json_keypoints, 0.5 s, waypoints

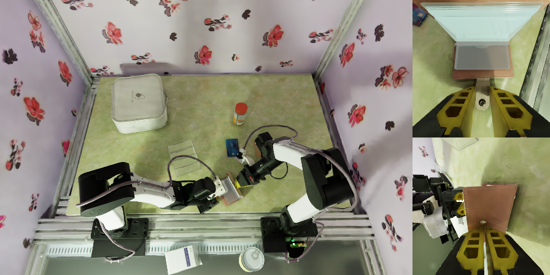R 145 -129 66, -32 69 -65, 29 -59 -76, 0. L 117 -35 14, 25 -55 -80, -91 -41 -1, 20. Camera -170 0 972, 50 -1 -87, -1 -100 0
{"right": {"points": [183.4, -210.9, 144.5, 141.8, -122.8, 73.8, 147.6, -134.5, 58.6]}, "left": {"points": [86.8, 30.3, 109.8, 98.4, -43.7, 13.9, 135.2, -27.2, 14.1]}}

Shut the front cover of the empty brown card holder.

{"right": {"points": [179.6, -197.5, 131.1, 139.2, -108.6, 60.7, 144.4, -120.5, 45.5]}, "left": {"points": [86.8, 30.3, 109.9, 101.3, -42.5, 14.0, 132.3, -28.6, 14.2]}}
